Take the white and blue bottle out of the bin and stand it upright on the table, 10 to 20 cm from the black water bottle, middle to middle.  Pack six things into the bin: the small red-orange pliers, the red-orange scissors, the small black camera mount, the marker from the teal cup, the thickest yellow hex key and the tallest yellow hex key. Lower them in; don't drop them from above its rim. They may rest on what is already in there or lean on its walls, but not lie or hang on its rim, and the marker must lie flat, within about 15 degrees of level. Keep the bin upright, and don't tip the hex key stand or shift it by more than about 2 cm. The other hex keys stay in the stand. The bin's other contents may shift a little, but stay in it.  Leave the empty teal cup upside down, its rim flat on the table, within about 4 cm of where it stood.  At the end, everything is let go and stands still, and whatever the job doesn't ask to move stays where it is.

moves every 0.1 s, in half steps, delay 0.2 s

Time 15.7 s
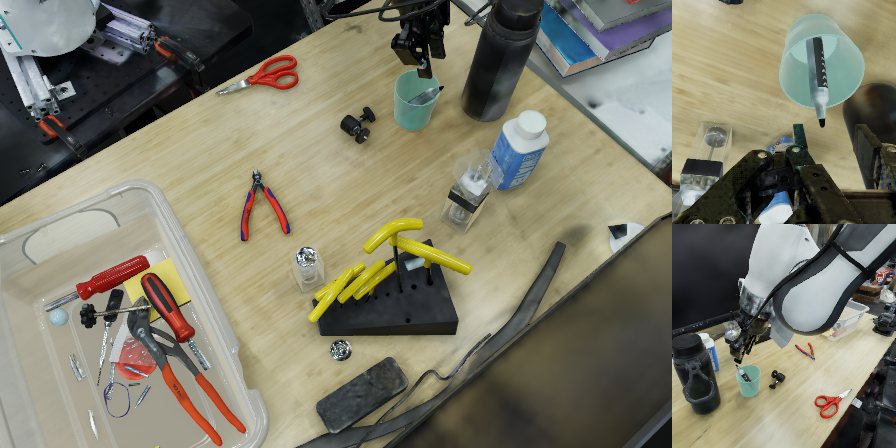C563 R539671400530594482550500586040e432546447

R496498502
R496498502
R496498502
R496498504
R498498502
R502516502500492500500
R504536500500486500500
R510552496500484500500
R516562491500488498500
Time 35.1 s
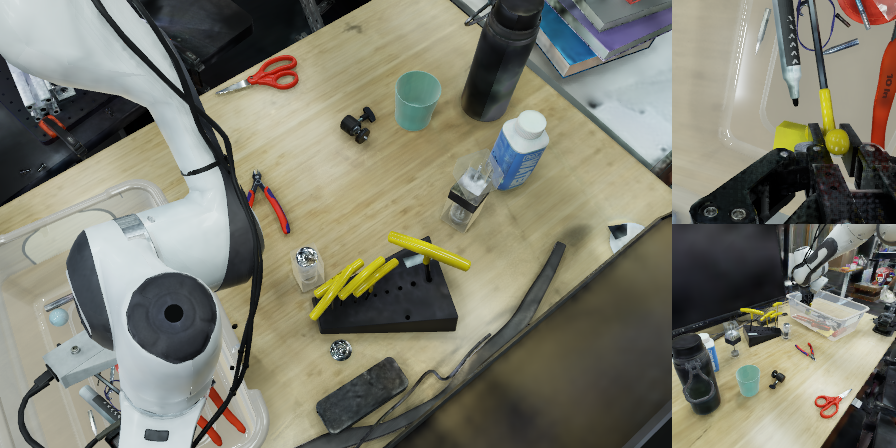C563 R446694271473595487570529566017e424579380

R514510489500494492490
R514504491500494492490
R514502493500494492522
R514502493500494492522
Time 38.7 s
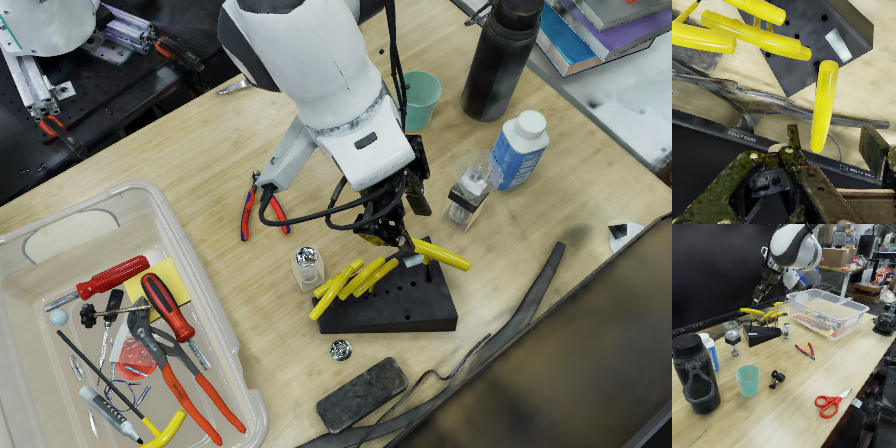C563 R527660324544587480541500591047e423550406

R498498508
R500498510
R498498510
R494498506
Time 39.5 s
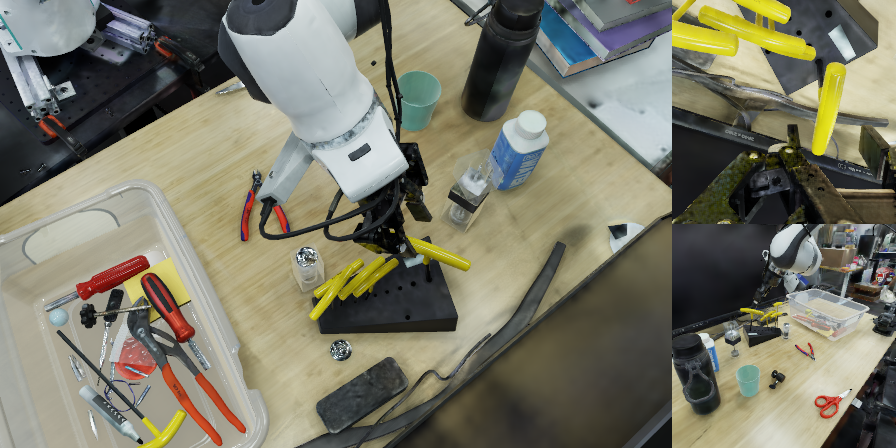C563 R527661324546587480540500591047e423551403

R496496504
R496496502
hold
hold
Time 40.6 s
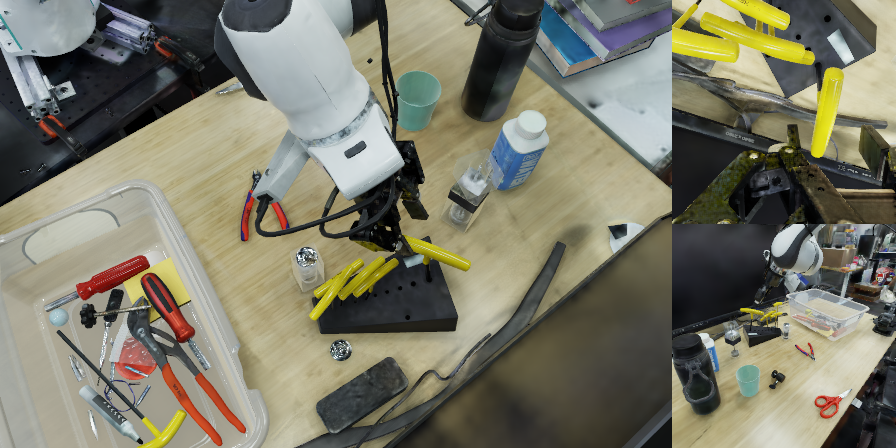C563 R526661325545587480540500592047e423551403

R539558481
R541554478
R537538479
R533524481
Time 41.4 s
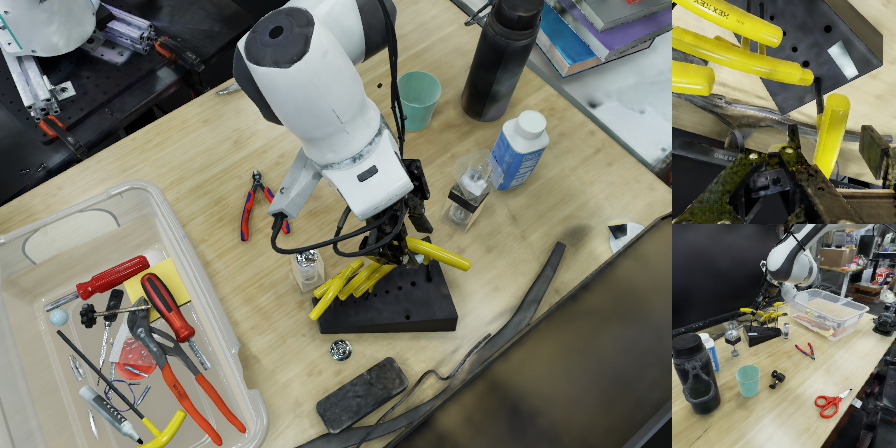C563 R529670324545587480540500591047e427556400

R516510491500498500460
R510510492500500500460
R504506494500500500460
R500502496500500500464
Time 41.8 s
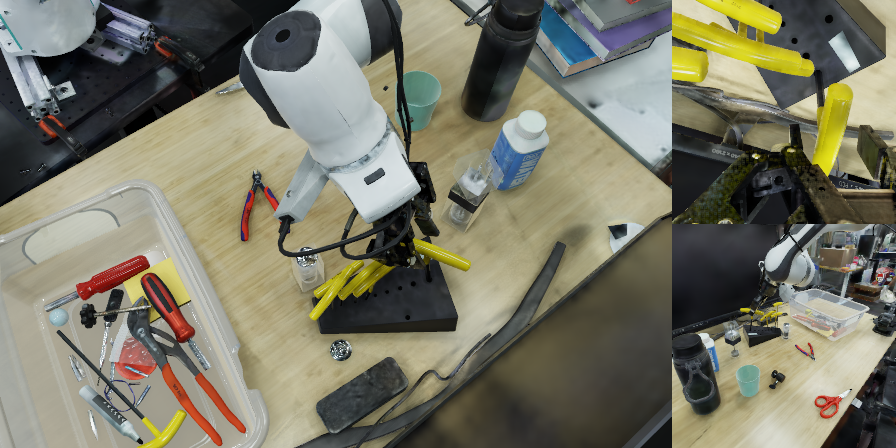C563 R532671323546587480540500592035e428558400

R498498498500500500473
R496496500500500500482
R496496500500500500483
R496496500500500500483
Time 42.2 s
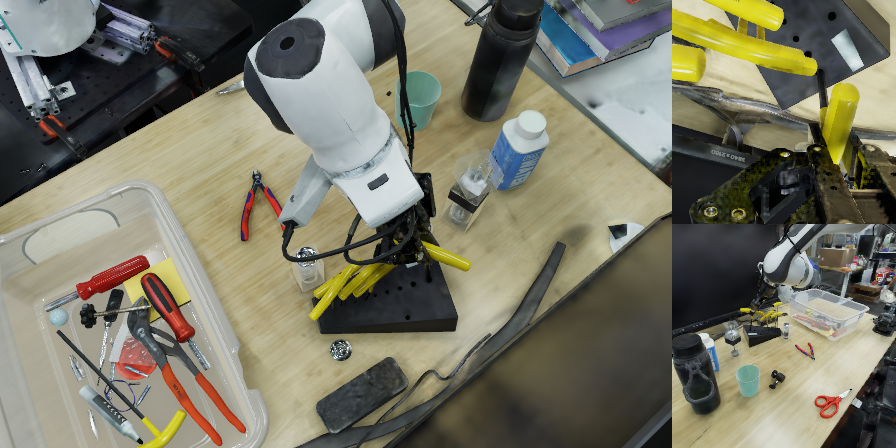C563 R532672323546587480540500592017e428559399

R496496500
R496496500
R496496500
R496496500
R496496500
R496496500
R496496500
R492476502
R490456502
R484434505
R480422511
R473402519
R467386523
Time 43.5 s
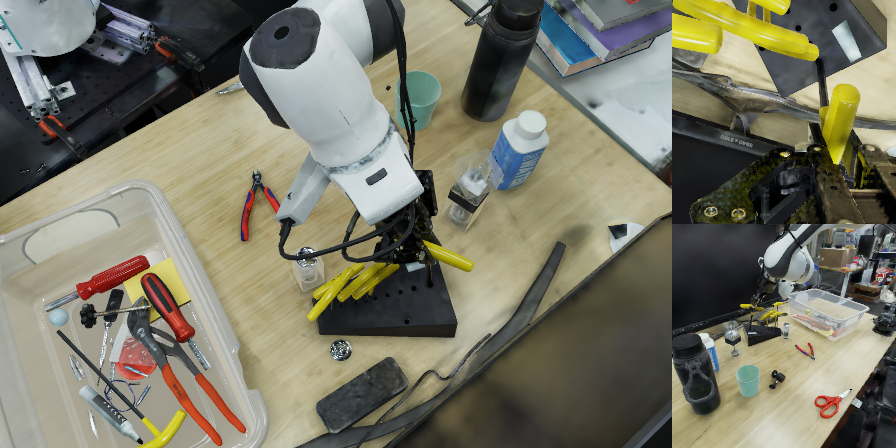C563 R532665321547586479540501591017e426555401

R449366526504500506490
R435352527506502508490
R399360528505506516490
R369374527507510522490
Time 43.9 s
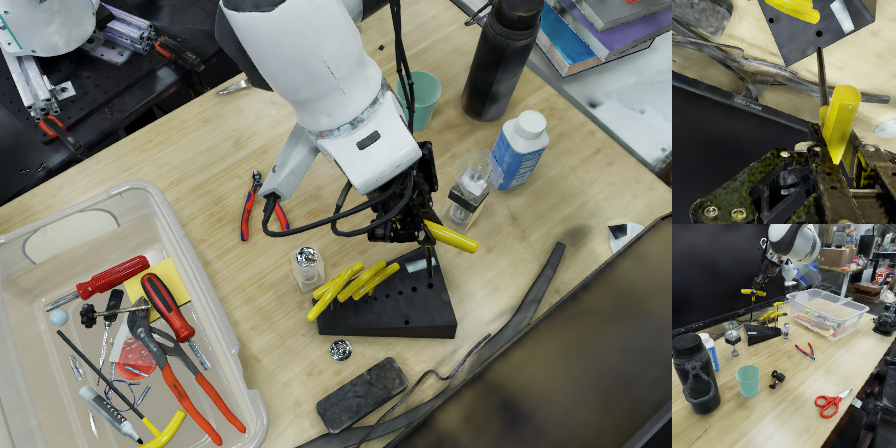C563 R528645320547586479539501592017e419546407

R335408526507514530490
R317434523509516536490
R307464517508518540490
R305482510508520540490
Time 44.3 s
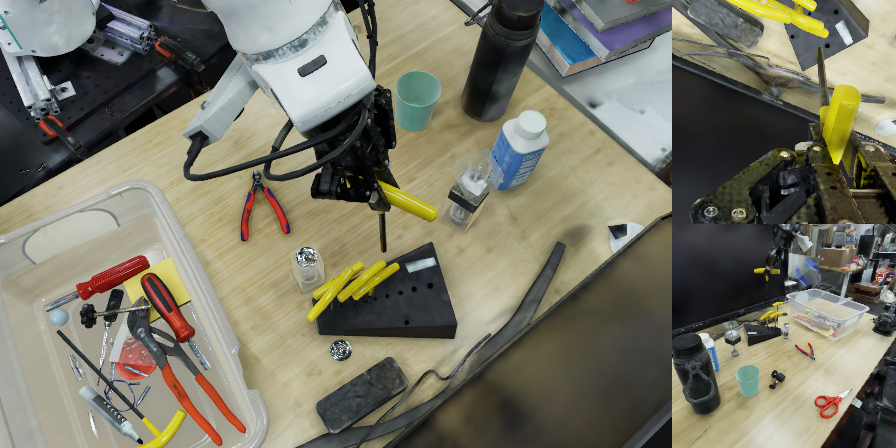C563 R508626320536591479542504591017e407536416

R310500505508522540490
R312512499510522540490
R318534489510522540490
R323550479508524540490
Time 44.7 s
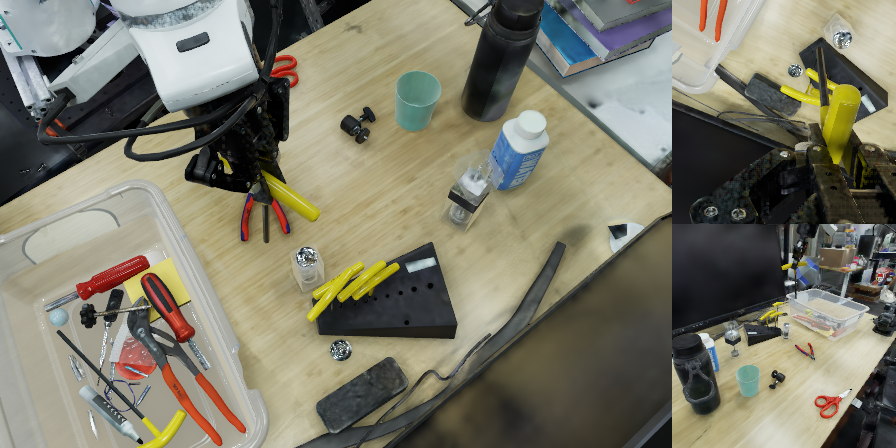C563 R478624318515597482548509587017e398531421

R337576470509522538490
R349596464507522538490
R366616455507522536490
R378632447507522536490
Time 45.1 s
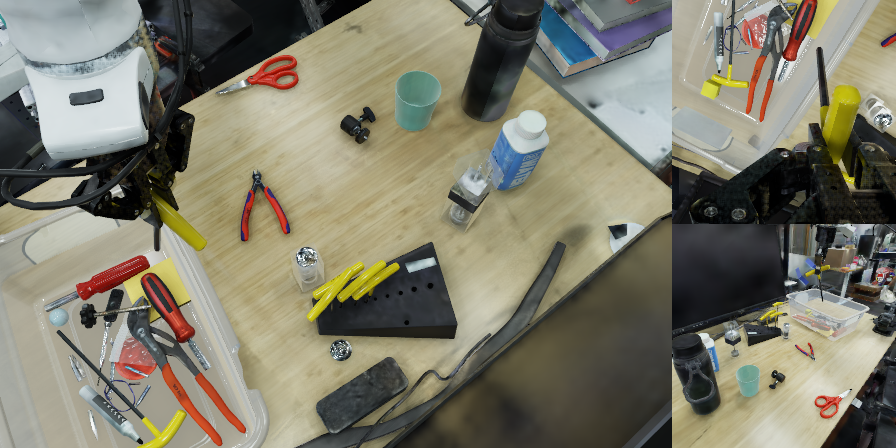C563 R452632314496599487554513583017e395531419

R396644436509522538490
R409650424508524540490
R445640412508526542490
R474630403510526544490
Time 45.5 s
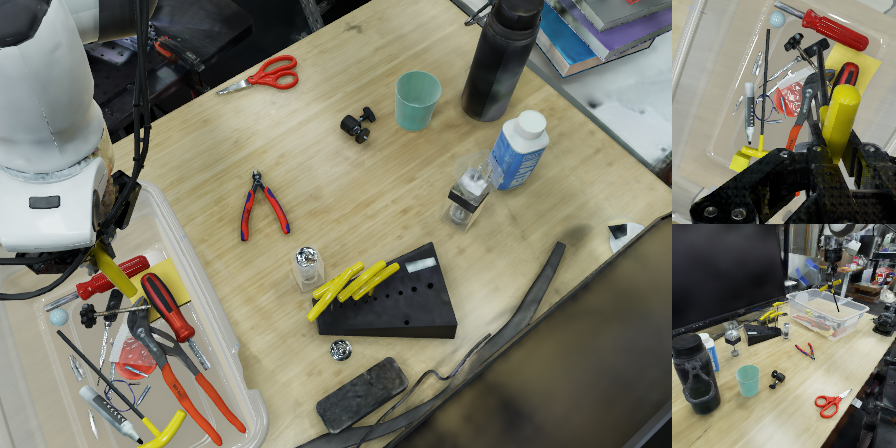C563 R433652309479598495560517578017e401537410

R510604402507520536490
R534582405501512526490
R545568412497508516490
R549558420498508510490
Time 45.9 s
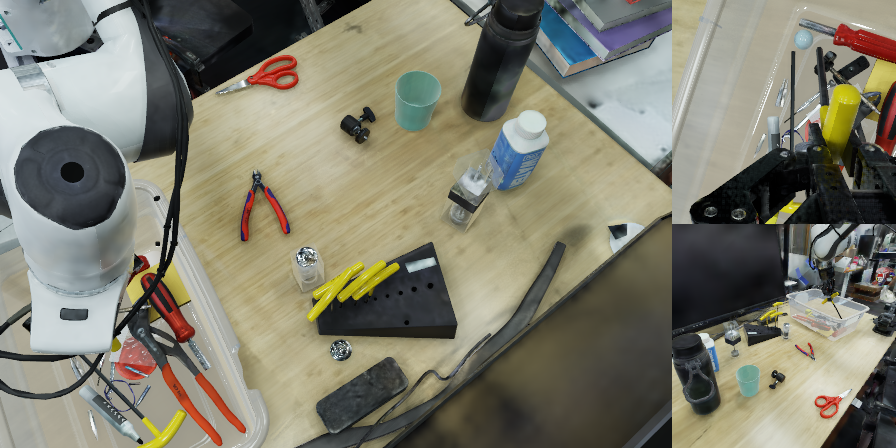C563 R429669298464593502563523574017e413550396

R549556426500508506490
R549558430500508504490
R547568432500506504490
R545574436500506504490
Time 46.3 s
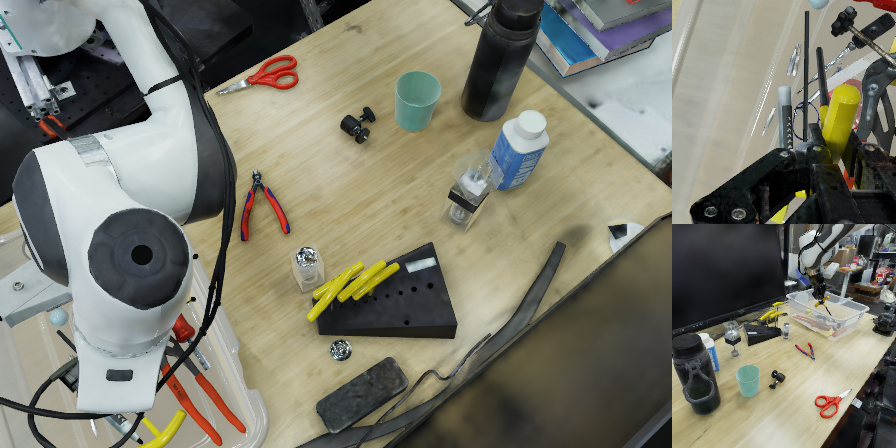C563 R435676288462592502563525574017e419563387

R536576443
R532576449
R524572459
R519568465
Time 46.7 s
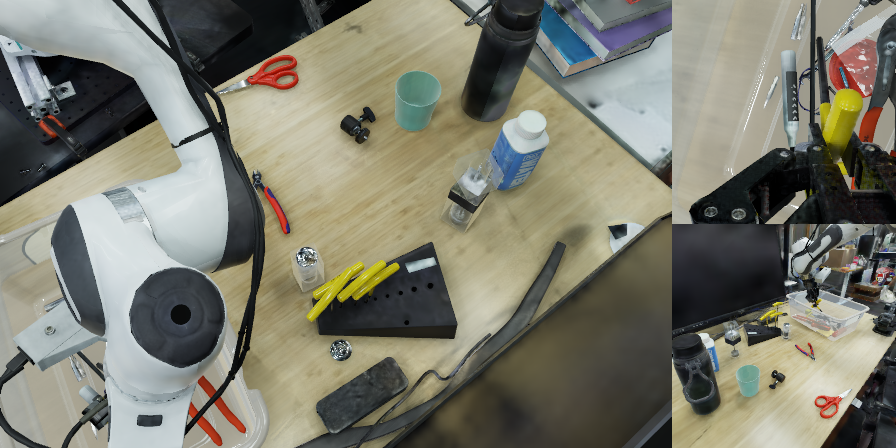C563 R440684280461592501563526573017e422575381

R513552476
R511538486
R508526494
R508518498
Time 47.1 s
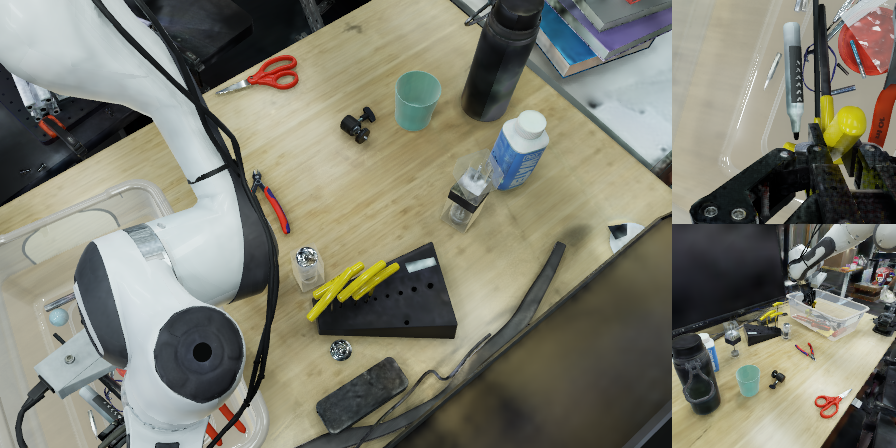C563 R442690276460592501563526573017e423583378

R506518500502504500525
R506518500500504500525
R506518500500502500525
R504518502498502500524
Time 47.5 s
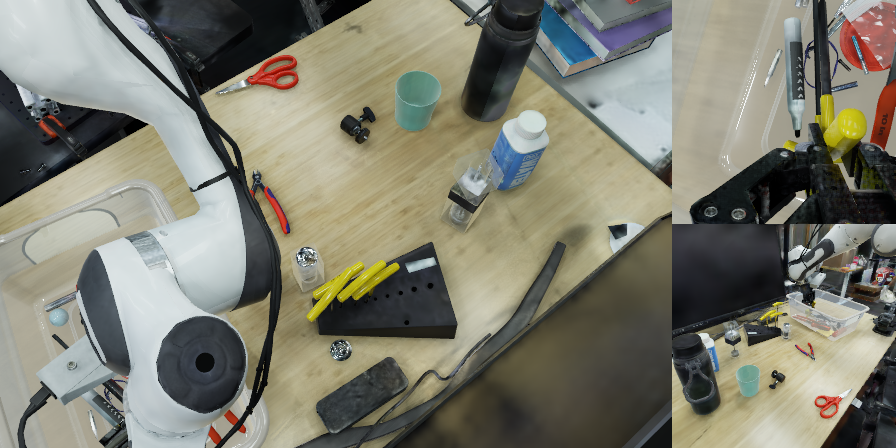C563 R442690276461592503564525573018e423586377

R500510500498500502515
R498496496498500502506
R496488492
R496488494
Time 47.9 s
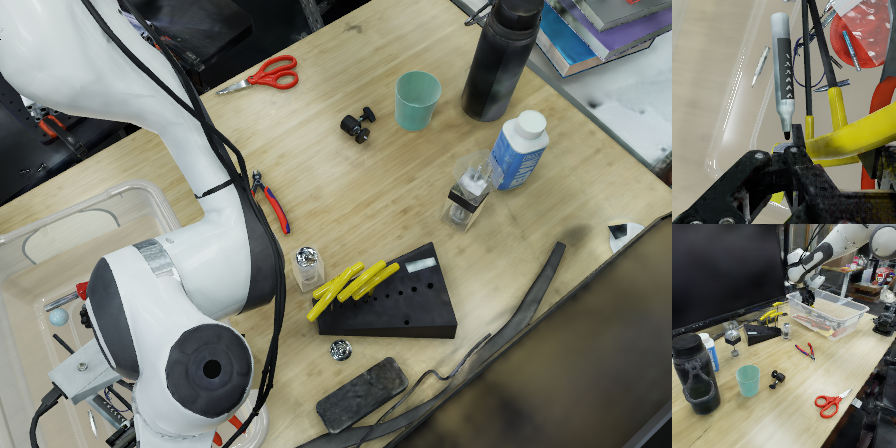C563 R443694277461592504565525572042e423588376

R494490496
R494494500
R494496502
R496496504
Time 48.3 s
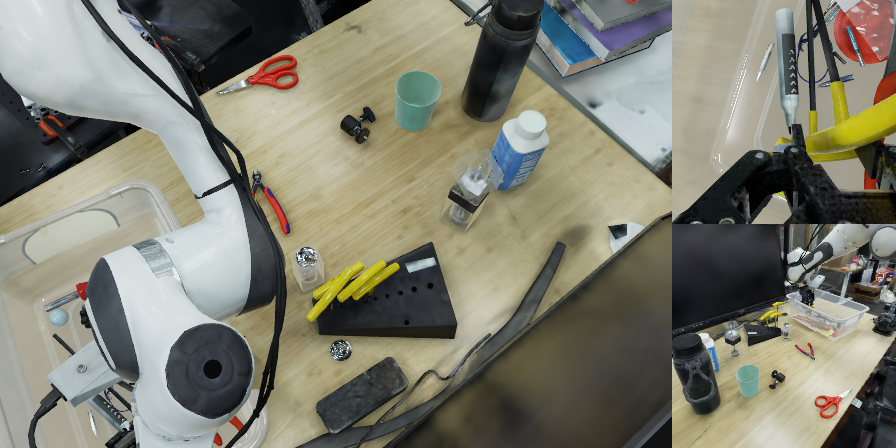C563 R443693276461592503564526572042e423588376

R496496504
R496496504
R496496504
R498498504
R502474504
R504450506
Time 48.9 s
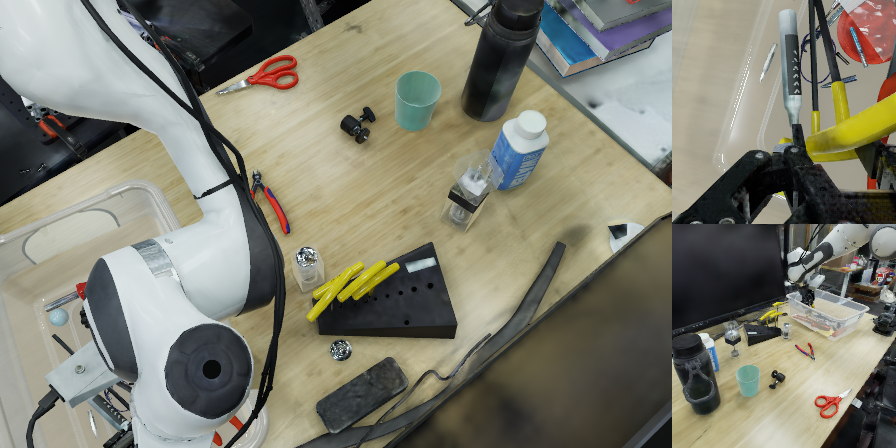C563 R443692275460592502564526572042e422587376

R508414508500506498500
R511388514502510498500
R524370547502528492500
R537366575500546488500
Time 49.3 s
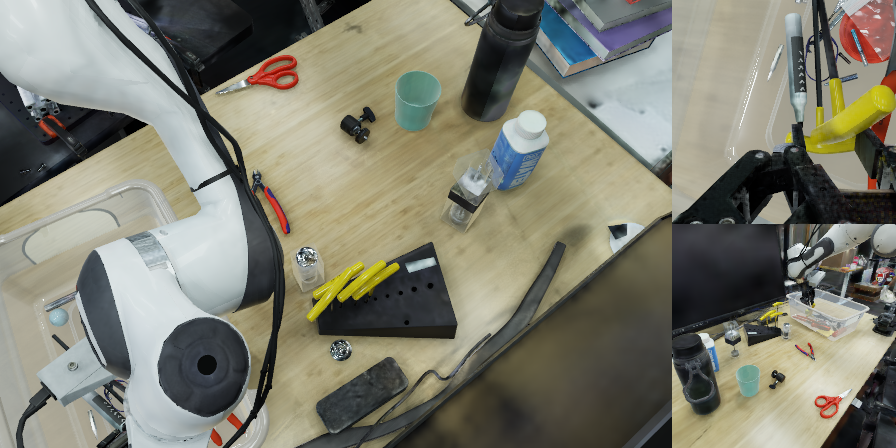C563 R443683274461592502566527571042e422583378

R554382614501554484500
R561400642501556484500
R568428665501554484500
R569450679501554486500
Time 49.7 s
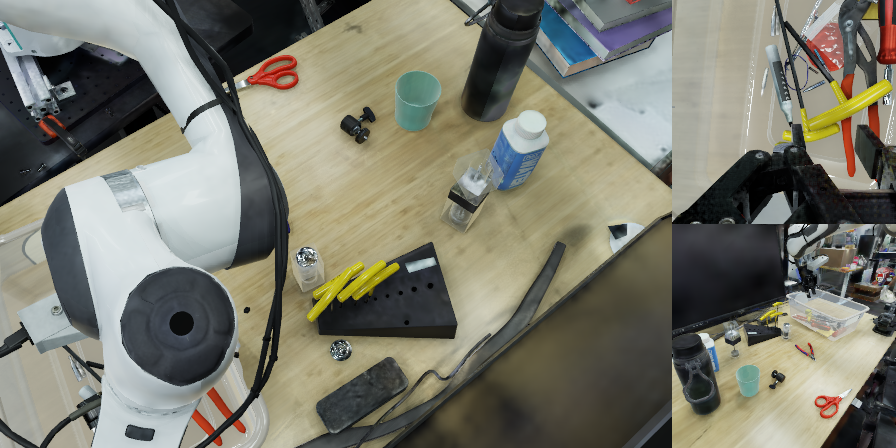C563 R450664284467594508582524552042e421570384

R573478683501552486500
R577498679497550486500
R577516671495546486534
R578528667493546486534
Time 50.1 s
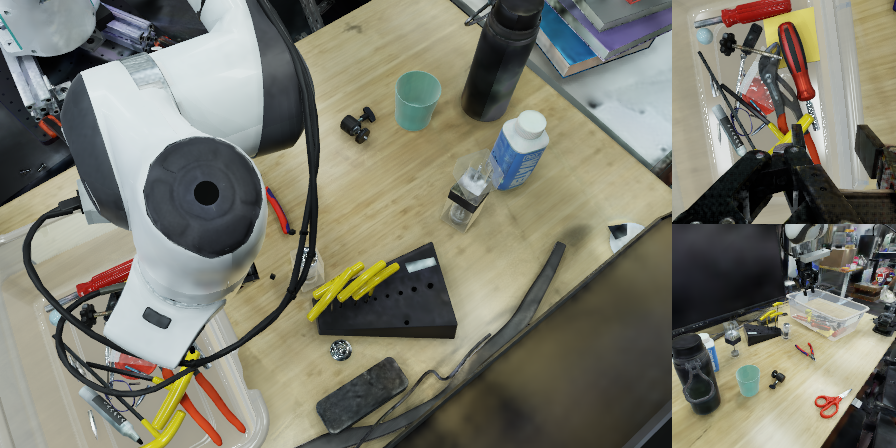C563 R462657308475596515594520529042e421555397

R578532663493544486531
R578534659493542486522
R580534655493542486514
R582534651492542488505
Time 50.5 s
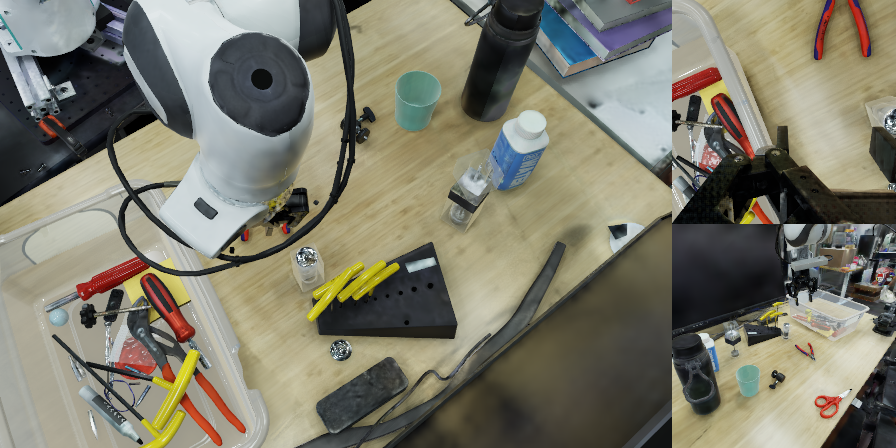C563 R475662332482597515598517508070e421546409

R582536649490544488500
R584538647490546488500
R584542645488550488500
R584544643488554488500
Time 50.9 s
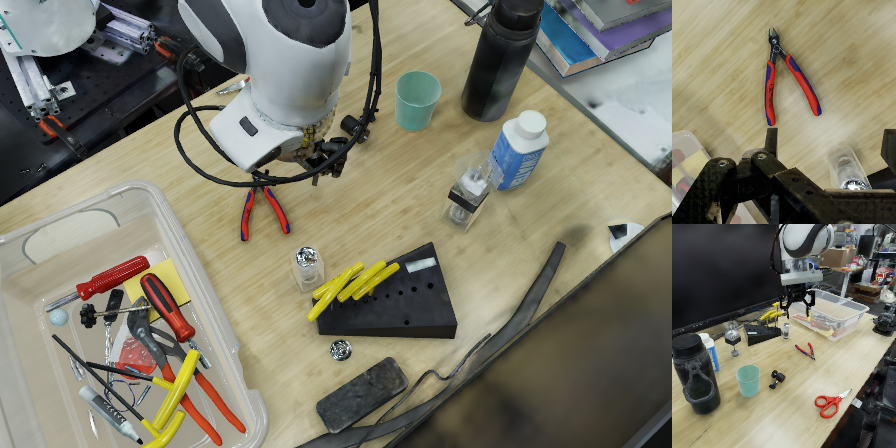C563 R488669355489598513598513487075e421542418

R585550639488558490500
R585554635486560489500
R581560623486566491500
R578568611484570491500
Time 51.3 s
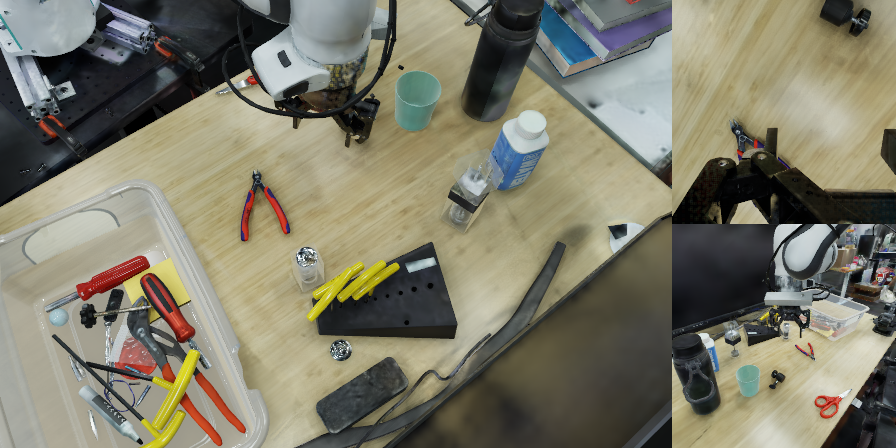C563 R500677378495600508591508460075e424542426

R559562572486560493500
R543556538488550496500
R528536505492534498500
R519518487496520496500
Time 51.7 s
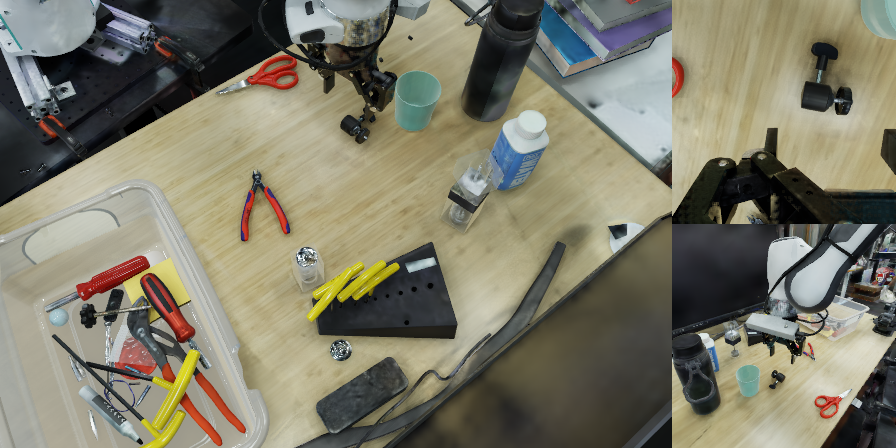C563 R508686395498600502576503435075e428544433

R519506481498512496500
R521500483498508496500
R520500489500506496500
R522500493
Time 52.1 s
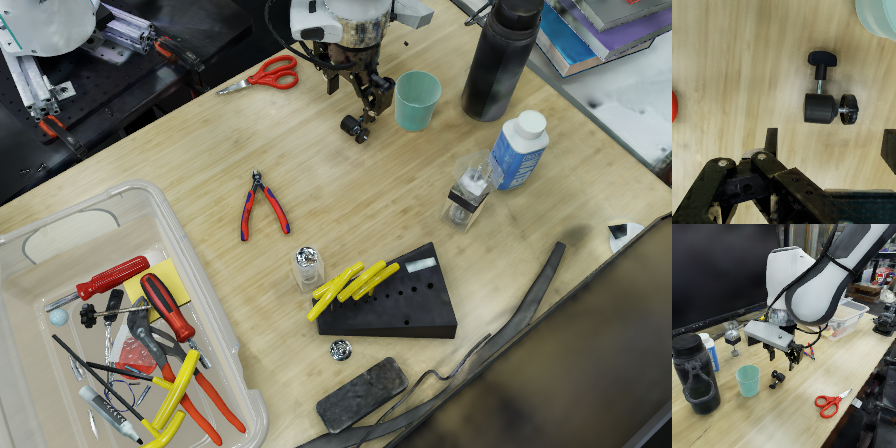C563 R508688394498600500571502429075e431545434

R520500493
R516502495
R510504496
R504506498
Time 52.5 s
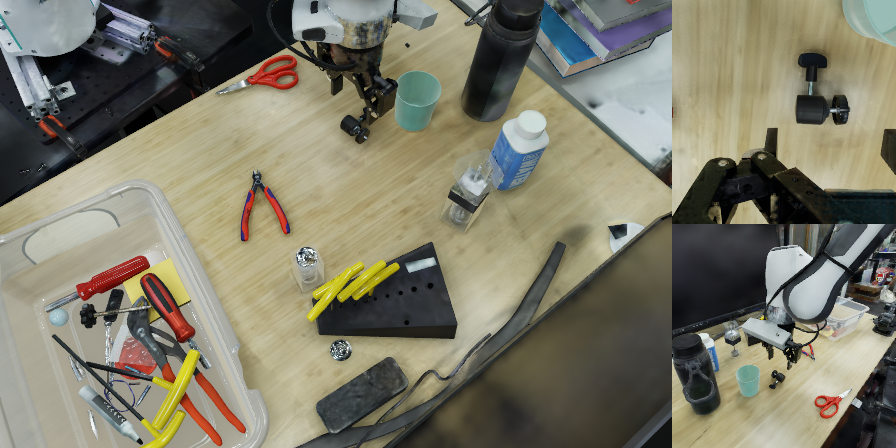C563 R510688394500600500569500428075e431546434

hold
hold
hold
hold
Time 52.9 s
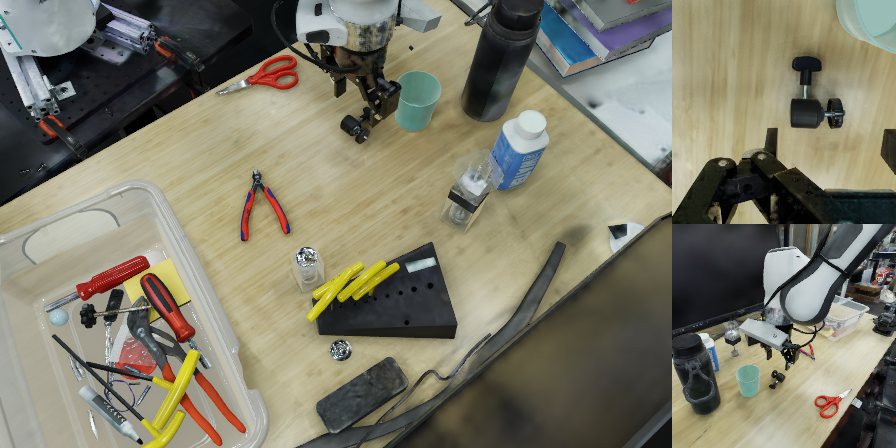C563 R511689393500600500569500428075e432546435

hold
hold
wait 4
R500522502
R500546504500502500500
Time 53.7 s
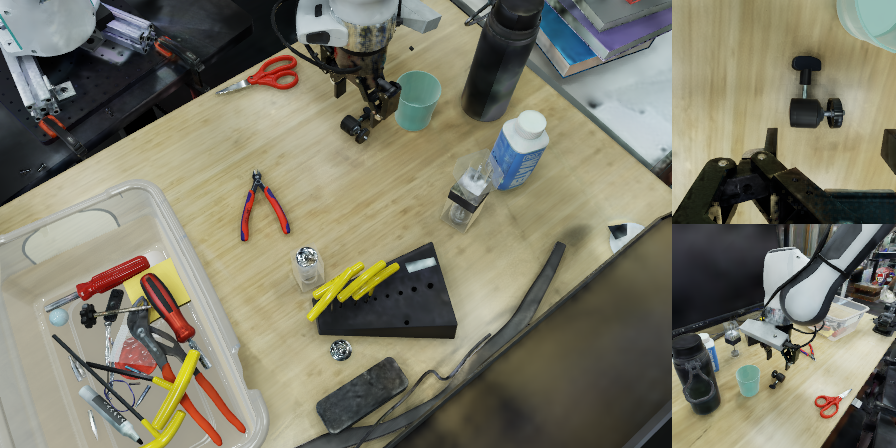C563 R511689393500600500569500428075e433547435

R500568504
R500582506
R502580506
R506570502
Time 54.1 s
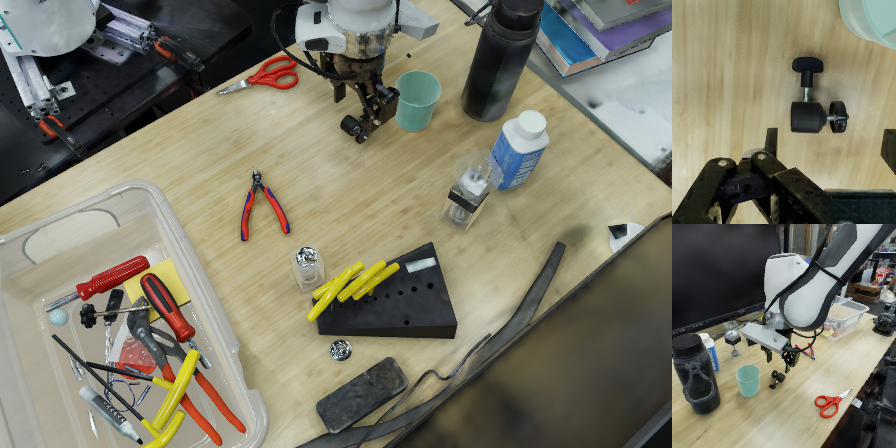C563 R510695393500600500569500427075e435549435

R510546500
R510526498
R510512498
R508506500
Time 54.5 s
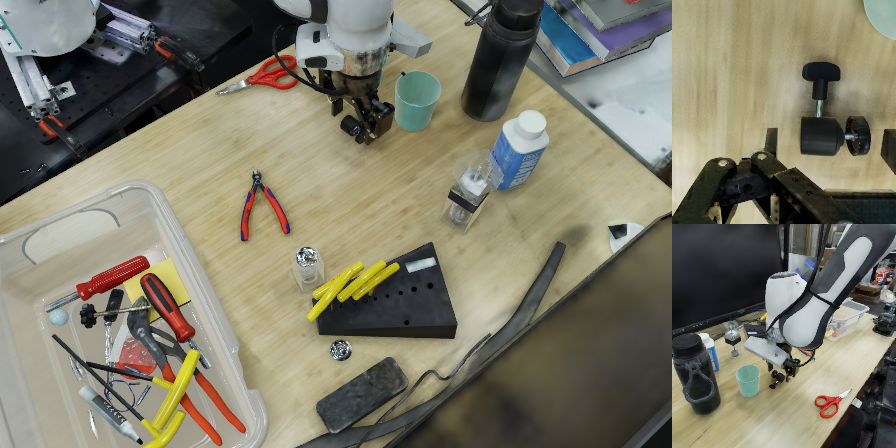C563 R510703394499600499569500428075e439554435

R508504502
R506506504
R504506502502502500460
R502506500500502500460
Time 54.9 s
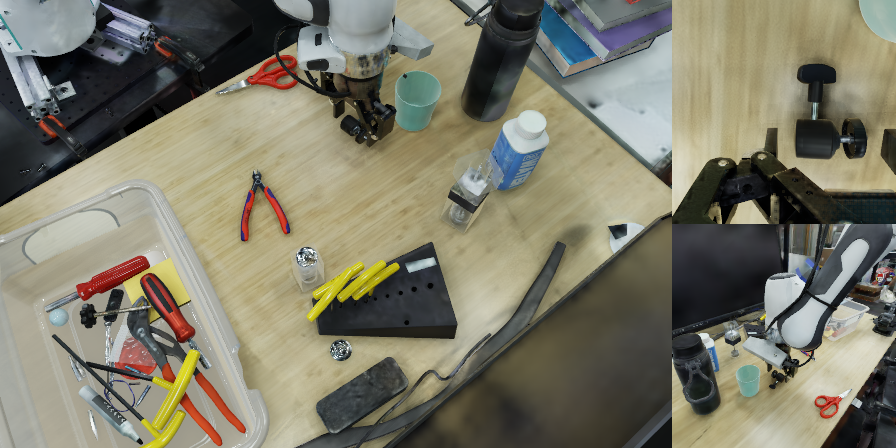C563 R510703394500600500569500428075e440554434

R500506500500500500460
R500504500500500500460
R500502500500500500460
R500502500500500500460
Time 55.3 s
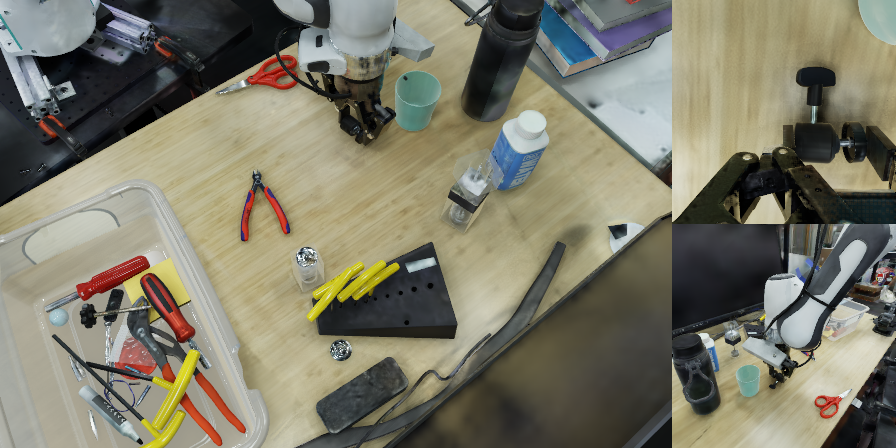C563 R511703394500600500569500427053e440555433

R500502500500500500460
R498482498
R496462498
R477436475
R456412452
R423390423
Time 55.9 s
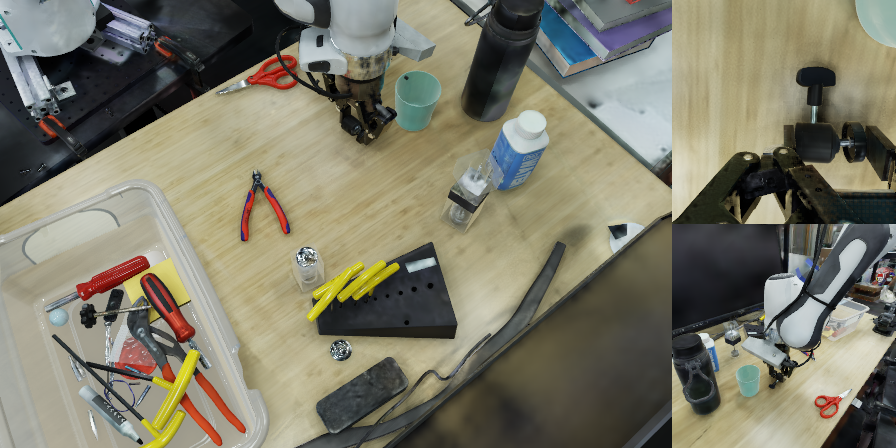C563 R511702393501600500568499427053e439553433

R394376406
R374372399
R366374401
R364380405
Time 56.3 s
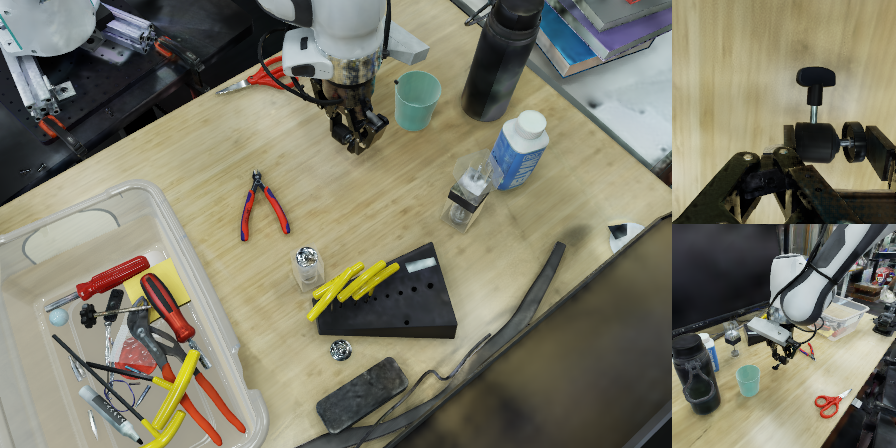C563 R503689377501600498568498427053e431547430

R365386411
R365396411
R365404411
R363420409
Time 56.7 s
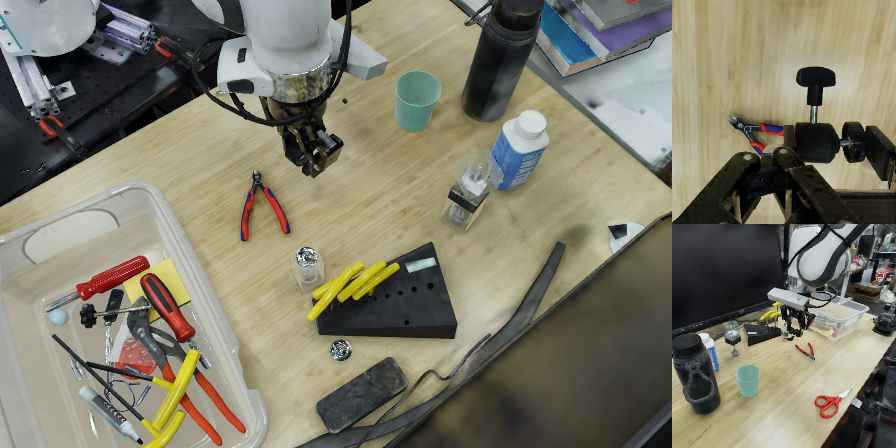C563 R486674357501600498568498426053e418538426

R362434407
R362444403
R364448399
R370456391
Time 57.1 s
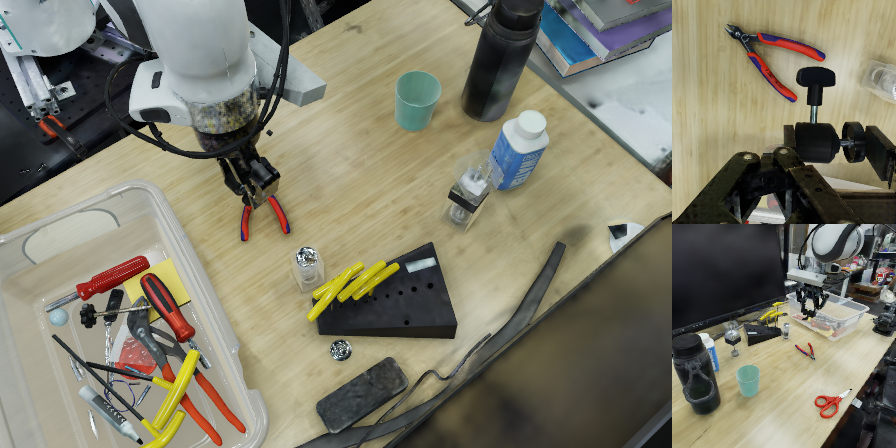C563 R467664339501600498568498426053e409535422

R378462383
R391488376
R401516368
R415558367
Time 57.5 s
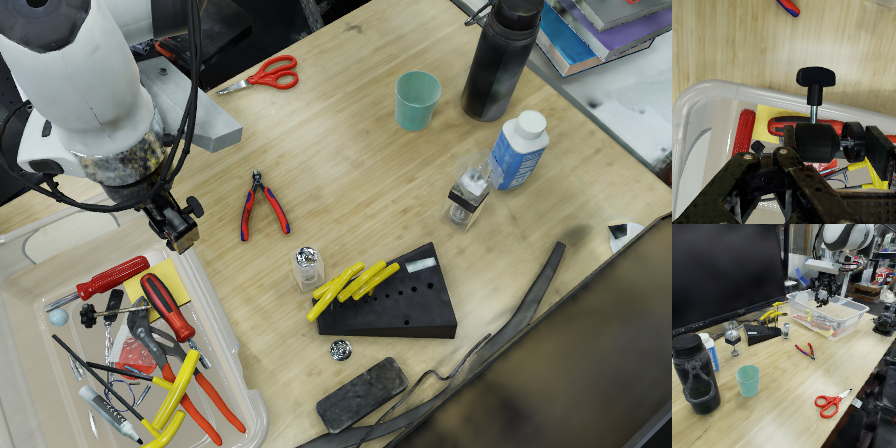C563 R447659320502600498568498427053e406536416

R425588367504498506490
R441618378504498506490
R454638386504498506490
R471638411
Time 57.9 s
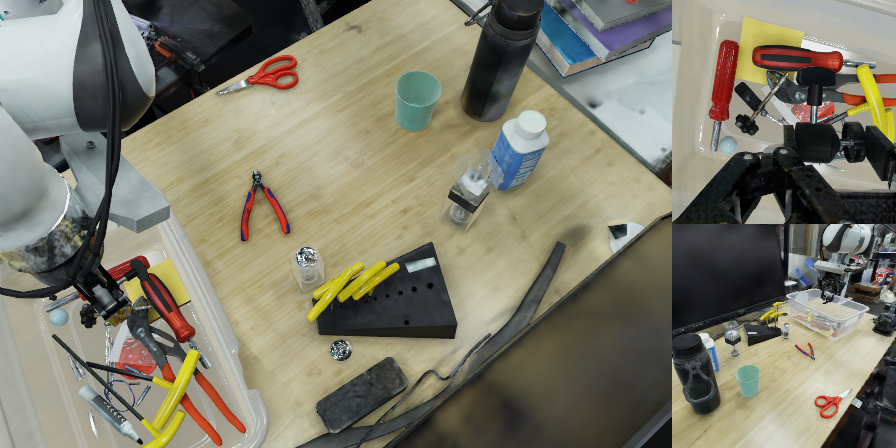C563 R433668301502600499568498426053e412544404

R485632429
R500604454
R507578470
R511550478
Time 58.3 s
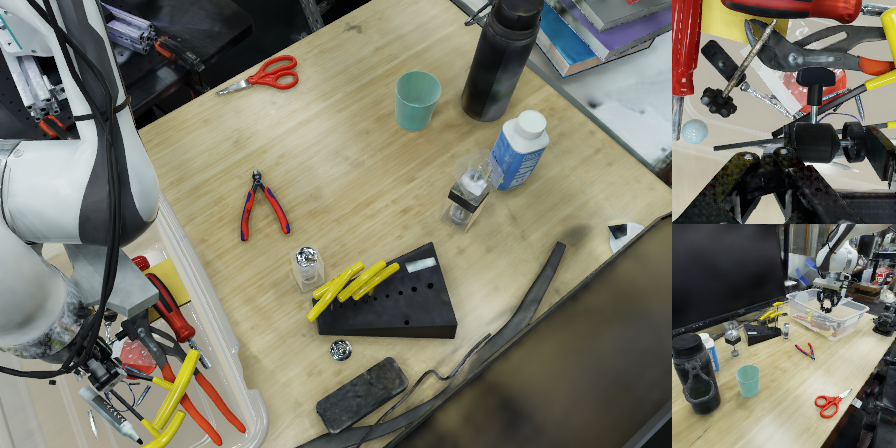C563 R427691291499600501568501427053e419558391

R511534484
R507514486
R504500488
R506494494
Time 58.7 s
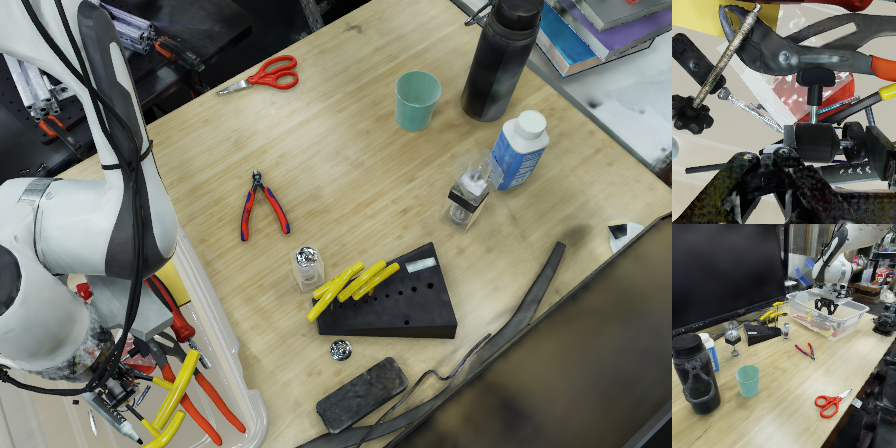C563 R428699290499600500568501427053e421565387

R504494496
R504494496500498498518
R504496496500500498518
R502496498500500498518
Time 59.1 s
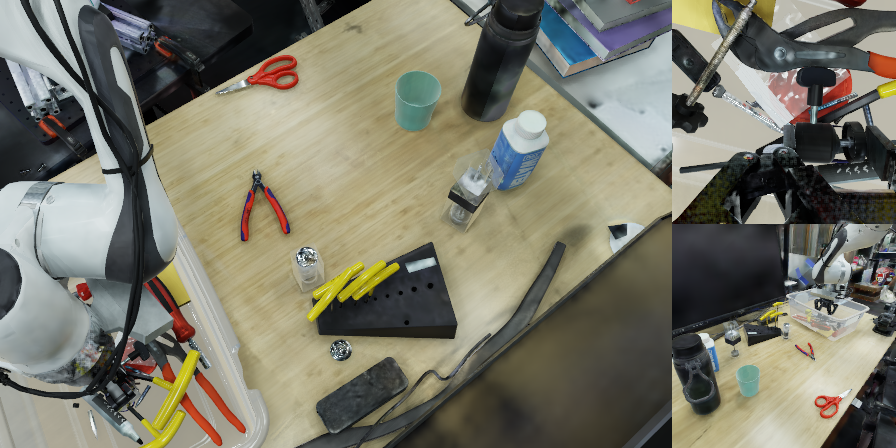C563 R428699289499600500568501427053e421566386

R500496500500500500513
hold
hold
hold
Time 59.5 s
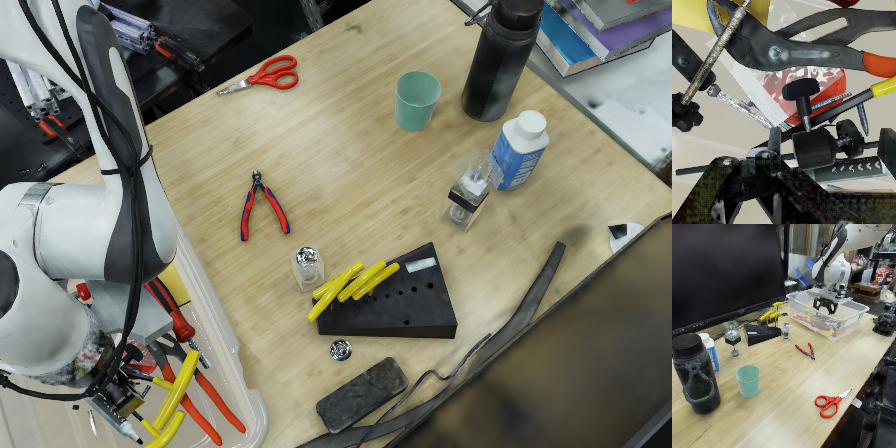C563 R429699288500600500568500427071e421566386

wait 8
R498474502
R498448502
R511404518500502502500
R523368537500506502500
R547354570500512502500
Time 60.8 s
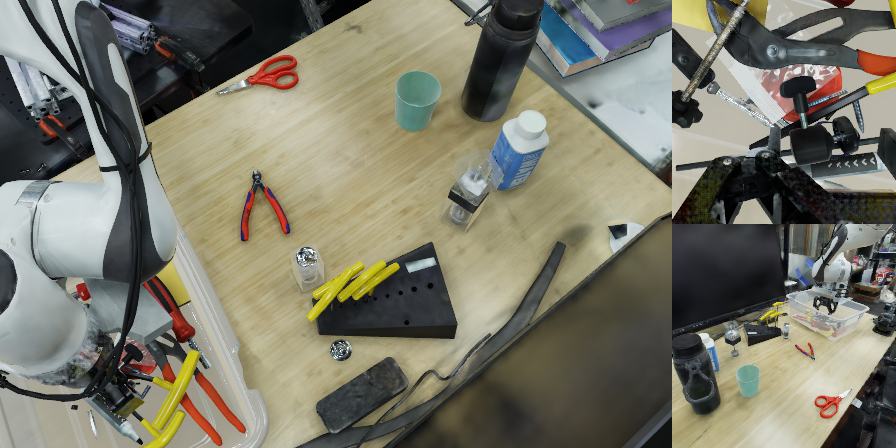C563 R429695288500600499569500428071e421563389

R564354601500516502500
R577372627500518504500
R583390643500518504500
R584416655500520504500
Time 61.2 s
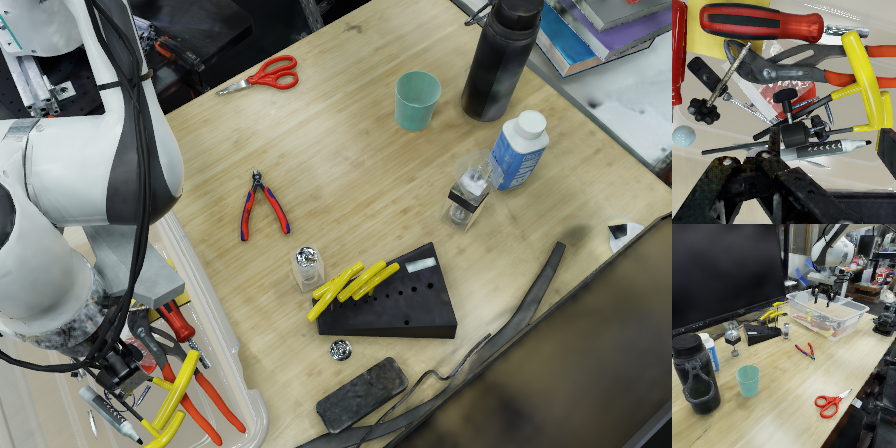C563 R439673295498600497566499425071e420552400

R582434659500520504500
R584462659500520504478
R586482655498522502478
R586506649498522502480
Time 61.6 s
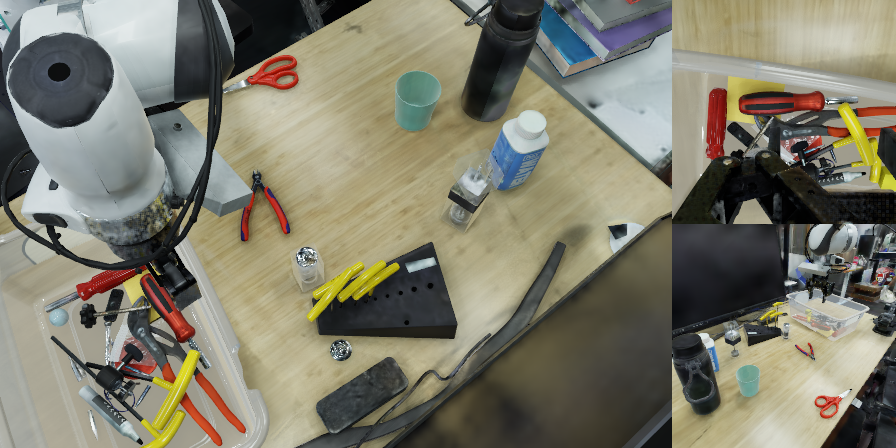C563 R455663317495600497561501421069e418541416

R587520641496520502490
R571532643494520502500
R556536646492518502500
R534538655492518502500
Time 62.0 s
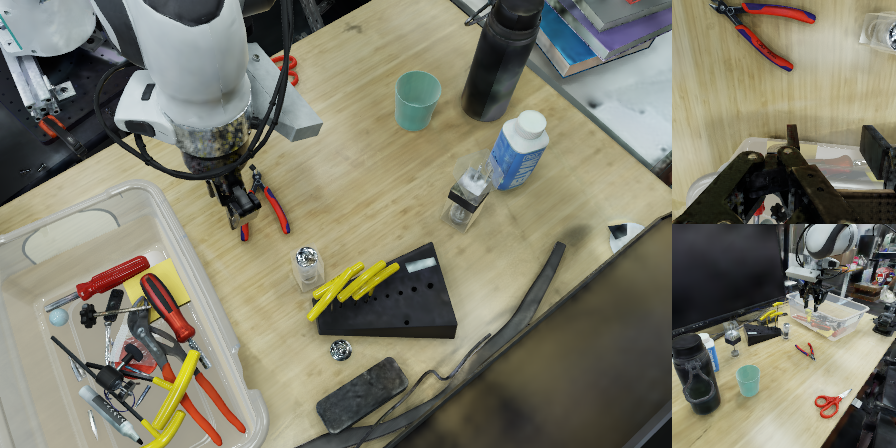C563 R470666341492600498554503416049e416537425

R518534661494516500500
R500532666494516498500
R487528668496516496500
R479528669496516494500
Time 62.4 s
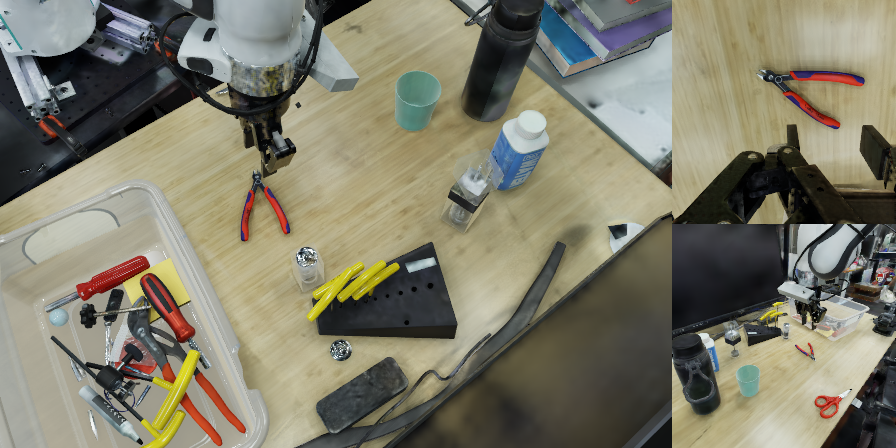C563 R475673366488599496549502413049e415535432

R475526669498516494500
R471528669498514494500
R471530669498514494500
R472532665498514494500
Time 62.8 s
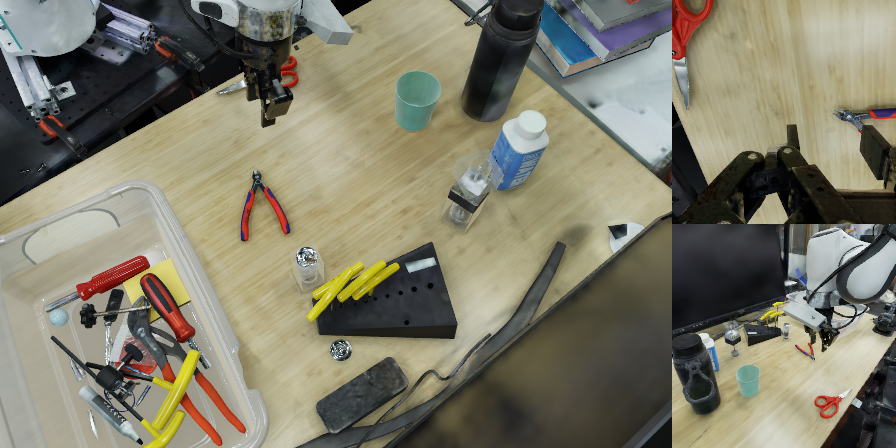C563 R472680392485599495545502411049e409532437

R474536659498514494500
R479534623498514494500
R485532589498512494500
R494518546500510494500
